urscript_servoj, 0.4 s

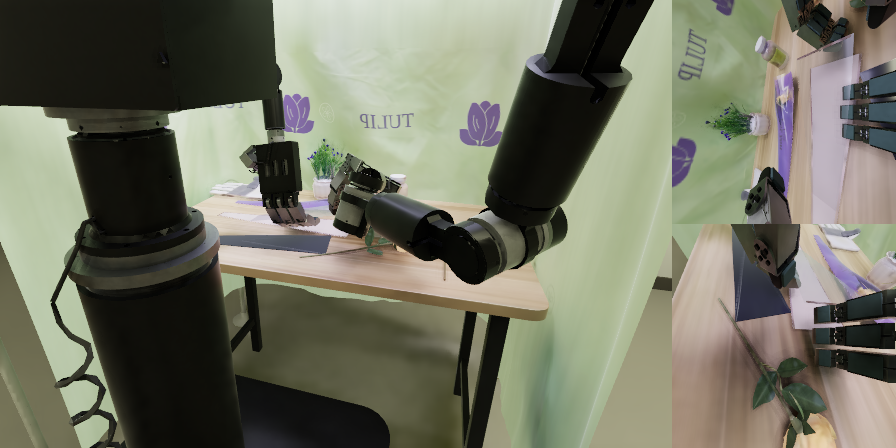R joints 108 -81 -118 -68 122 -40 -80, 480 -93 73, -24 51 -83, -70 50 51, 58, tips -112 -58 136, -118 -123 137, -93 -143 137, -71 -163 129. L joints 23 99 70 19 17 -97 -19, 530 87 115, 96 3 -27, -16 -73 -67, 114, tips -112 41 144, -161 174 130, -134 194 129, -109 215 122. Camera -374 -331 408, 88 27 -38, 29 -96 0
servoj([1.8907, -1.4222, -2.0618, -1.1895, 2.1225, -0.7019, -1.3876]) # right
rq_move(126) # right
set_thumb([-0.112, -0.058, 0.136]) # right
set_index([-0.118, -0.123, 0.137]) # right
set_middle([-0.093, -0.143, 0.137]) # right
set_ring([-0.071, -0.163, 0.129]) # right
servoj([0.4008, 1.7275, 1.2189, 0.3280, 0.2880, -1.6921, -0.3288]) # left
rq_move(0) # left
set_thumb([-0.112, 0.041, 0.144]) # left
set_index([-0.161, 0.174, 0.130]) # left
set_middle([-0.134, 0.194, 0.129]) # left
set_ring([-0.109, 0.215, 0.122]) # left

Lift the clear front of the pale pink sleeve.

rq_move(129) # right
set_thumb([-0.111, -0.058, 0.136]) # right
set_index([-0.118, -0.124, 0.137]) # right
set_middle([-0.094, -0.143, 0.137]) # right
servoj([0.4231, 1.6993, 1.3081, 0.3899, 0.1696, -1.7264, -0.3109]) # left
